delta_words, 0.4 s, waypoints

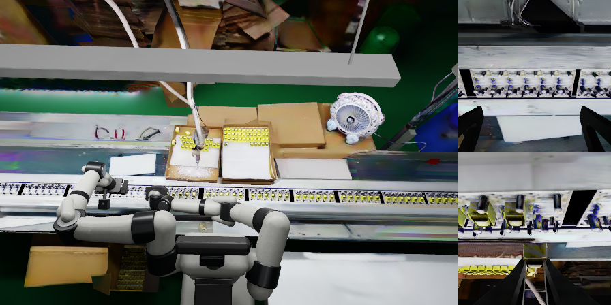R -314 1259 476, 3 81 58, -100 0 5, 17. L -497 1169 430, -1 100 0, -100 -1 2, 89. Camera 1288, 2 88 48, 100 -2 0

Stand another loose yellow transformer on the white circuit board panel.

R left 15 down 21 near 4 tipaway 1 close 14 L right 0 tipaway 0
